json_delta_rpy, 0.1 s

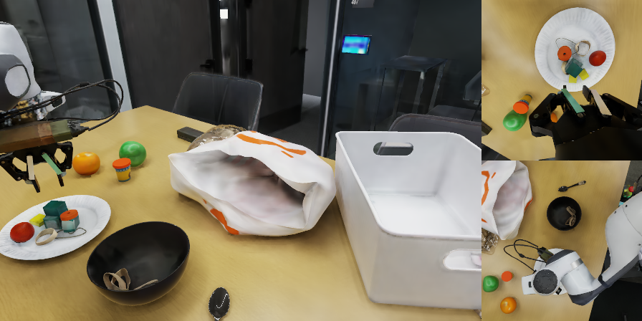R 508 311 89, 8 9 -99, -78 62 0, 41. Camera 109 -335 447, 82 34 -45, 37 -93 -3

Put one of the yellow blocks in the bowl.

{"arm": {"rotation": {"roll": 0.1, "pitch": -0.1, "yaw": 0.0}}}
